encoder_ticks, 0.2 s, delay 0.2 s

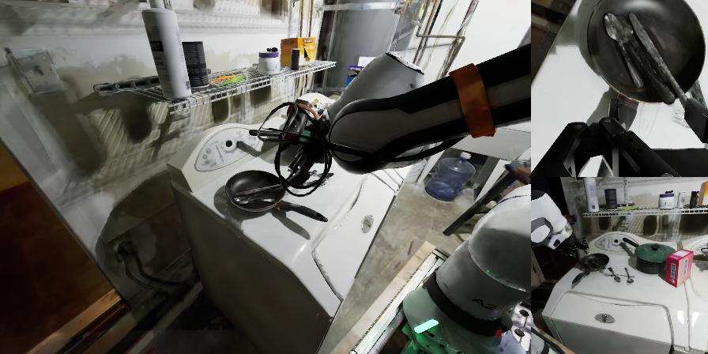R joints -7 -39 34 -166 43 159 132, 416 138 154, 51 15 -85, 57 -79 20, 64. Camera 83 476 483, 64 -49 -58, -60 -80 2
1971,1602,2432,161,2532,3852,3555,64

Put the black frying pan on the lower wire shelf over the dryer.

2008,1636,2470,119,2744,3978,3672,64
